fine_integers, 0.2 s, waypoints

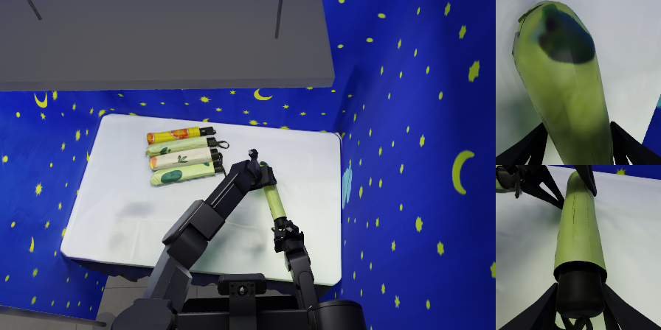R 373 -146 28, 88 21 -42, 23 -97 0, 40. L 527 -105 38, 6 -55 -83, 1 -84 55, 58. Camera -7 2 1287, 44 -3 -90, -3 -100 1
37293,-14647,2838,-25357,-2983,-16127,3998,52671,-10498,3807,25595,376,674,5801

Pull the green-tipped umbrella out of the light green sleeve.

35657,-15116,2819,-25344,-3004,-16124,0,52671,-10498,3807,25600,381,681,5404
